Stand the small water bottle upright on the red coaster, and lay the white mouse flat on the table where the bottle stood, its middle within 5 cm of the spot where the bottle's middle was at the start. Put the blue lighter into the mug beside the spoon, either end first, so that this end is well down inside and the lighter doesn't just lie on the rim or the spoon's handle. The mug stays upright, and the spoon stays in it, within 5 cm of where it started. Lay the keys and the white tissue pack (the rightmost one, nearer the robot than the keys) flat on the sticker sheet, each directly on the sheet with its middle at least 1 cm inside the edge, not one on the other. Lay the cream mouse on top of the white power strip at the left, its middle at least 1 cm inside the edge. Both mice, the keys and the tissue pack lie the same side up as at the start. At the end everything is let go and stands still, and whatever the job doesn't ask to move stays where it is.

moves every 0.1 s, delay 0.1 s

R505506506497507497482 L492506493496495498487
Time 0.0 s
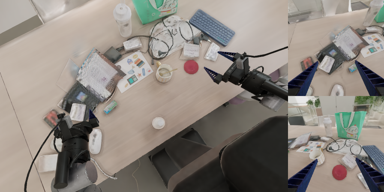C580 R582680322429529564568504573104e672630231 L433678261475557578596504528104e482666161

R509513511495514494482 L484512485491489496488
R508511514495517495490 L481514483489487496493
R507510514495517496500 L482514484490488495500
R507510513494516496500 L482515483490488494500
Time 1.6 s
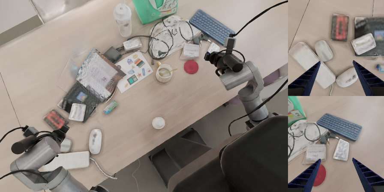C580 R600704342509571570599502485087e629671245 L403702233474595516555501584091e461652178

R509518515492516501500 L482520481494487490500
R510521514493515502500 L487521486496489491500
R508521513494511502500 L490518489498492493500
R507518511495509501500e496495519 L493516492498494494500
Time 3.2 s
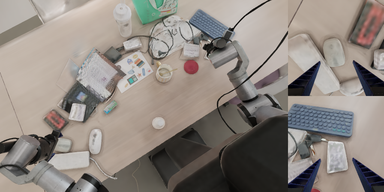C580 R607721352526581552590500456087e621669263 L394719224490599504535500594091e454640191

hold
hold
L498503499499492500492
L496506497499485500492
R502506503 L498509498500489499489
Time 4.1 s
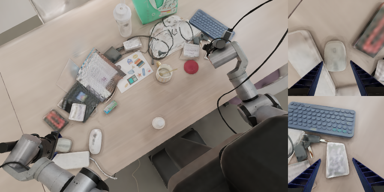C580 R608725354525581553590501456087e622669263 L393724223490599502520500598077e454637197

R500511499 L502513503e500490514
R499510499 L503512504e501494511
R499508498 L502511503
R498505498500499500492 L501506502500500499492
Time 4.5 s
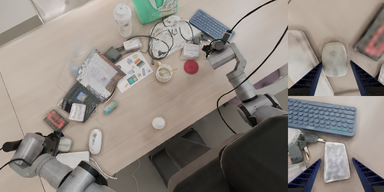C580 R609729355525581553590500456087e621669263 L393729224489599502520500598077e454633202

R498502499500499500492e503499501 L500502501500500499492
R498501499500499500484e503498502 L499501500500500499484
R500500500500500499484 L500501500500500499484
R499501499500500499484 L500501500500500499484
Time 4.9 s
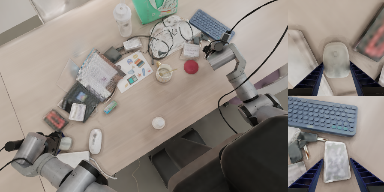C580 R609730354525581553590500457071e622669263 L393730225489599502521500598067e454633202

R498501499500500500484 L500501500500500498492
R498500500500500500484 L500501500500500498492
R499500500500500500484 L500501500499500498492
R499500500500500500492
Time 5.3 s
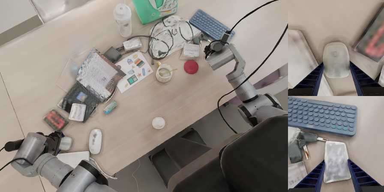C580 R608730354526581553590500457057e622669263 L393730225489599502520500598067e454633202

R500500500500500500492
R500489500500500500492 L500489500
R500478500 L500477500
R501465502 L494468503
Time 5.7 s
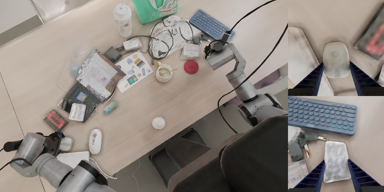C580 R608728353526581552590500457057e622669263 L394728224491600501520501598067e454631202

R501476503 L497475502e503528468
R500473504 L500470501e504539458
R501482501 L509480510504500500490e507555453
R500488505 L506485514505500501490e511566455
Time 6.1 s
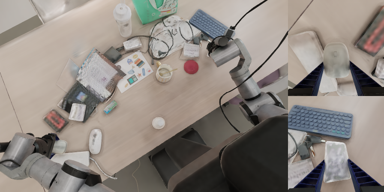C580 R608718353526581552590500457057e623668264 L392719222491600497520505598067e451621203

R501499501 L506490512505500502490e514572460
R501499501 L505493511505500502490e516573466
R501499501 L504495511505499502490e518572472
R501499501 L504496511506499502490e519569477
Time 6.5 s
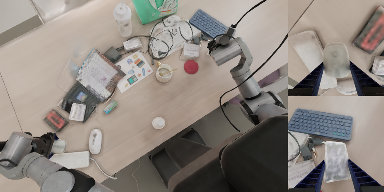C580 R608717354525581553590500457057e623667265 L392717223492600499521503598067e449621199

R501499501 L501496502502500504490e519568479
L501497501502500504490e519568479
L501497500501500504490e519569479
L501497500502500504490e519569479
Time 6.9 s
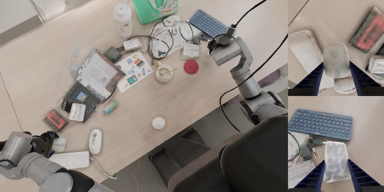C580 R608717354525581553590500457057e623667265 L393716225493600500520501598067e449621198

L502498500502500503490e519569479
L502498500502500503490e519569479
L502498500502500503490e519569479
L502498500502500503490e519569479
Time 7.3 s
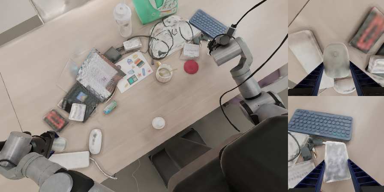C580 R608716354526581553590500457057e623667265 L393716225493600500520501598067e449621198

L502498500502500503490e519569479
L502498500502500503490e519569479
L502499500502500503490e519569479
L502499500502500503490e519569479
L502499500502500503490e519569479
L502499500502500503490e519569479
L502499500502500503490e519569479
L502499500502500503490e519569479
L502499500502500503490e519569479
L502499500502500503490e519569479
L502499500502500503490e519569479
L499500500500500500490e500501501
L497499498e501503503
L496500497500498501490e503506504
L493499493499497501490e504508506
L493499492499497501490e507514511
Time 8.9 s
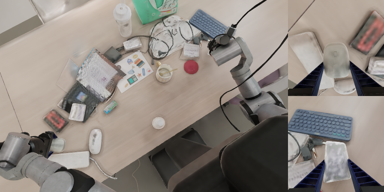C580 R608716354526581553590500457057e623667265 L391715224492600500519501598067e449622199

L492498489500495501490e509516512
L494497486500494501490e511519514
L497497484499494501490e516525520
L502498483499495501490e523535530
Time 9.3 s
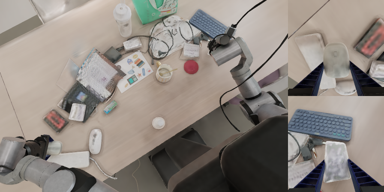C580 R608716354526581553590500457057e623667265 L388714219490600499511502599067e450622199

L508498482500496500490e534553546
L509498473498495501490e543569555
L510496465497493503490e549580555
L516496463498493504490e554589556
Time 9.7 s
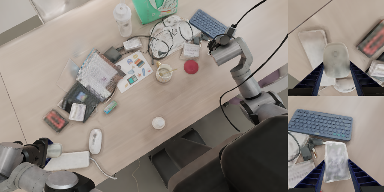C580 R608716354526581553590500457057e623667265 L389713217494600501504499600067e448617198

L520495462498493505490e559595556
L529494467502491505490e564600557
L535493463502489505490e569604560
L534492457501490508490e572607561
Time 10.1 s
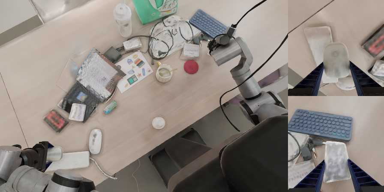C580 R608716354526581553590500457057e623667265 L391713212496600498502502600067e448617199

L538492463503490508490e575609563
L539492463503489508490e575609563
L539492463503489508490e575609563
L539492463503489508490e575609563
L539492463503489508490e575609563
L539492463503489508490e575609563
L539492463503489508490e575609563
L538491463503489508490e575609563
L538491463503489508490e575609563
L538491463503489508490e575609563
L538491463503489508490e575609563
L538491463503489508490e575609563
L539491463503489508490e575609563
L539491463503489508490e575609563
L539491463503489508490e575609563
L539491463503489508490e575609563
L539491463503489508490e575609563
L539491463503489508490e575609563
L539491463503489508490e575609563
L539491463503489508490e575609563
L539491463503489508490e575609563
L539491463503489508490e575609563
L539491463503489508490e575609563
L539491463503489508490e575609563
L539491463503489508490e575609563
L539491463503489508490e575609563
L539491463503489508490e575609563
L539491463503489508490e575609563
R492487498499495500490 L494501492501498501490
R484475495499491500490 L489503484501496503490
R485476497501492501490 L489502483501496503490
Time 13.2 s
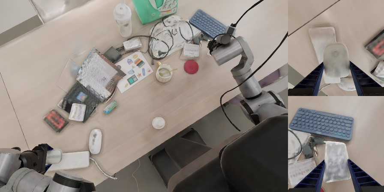C580 R606713353523581553592499461057e624667265 L389713209495600497500503600067e448618198

R482479495501491501490 L491503485501497502490
R479476492500489500490 L489505484501496503490
R479477493500490500490 L489505484501496503490
R476481494500488500490 L492510489501497502490
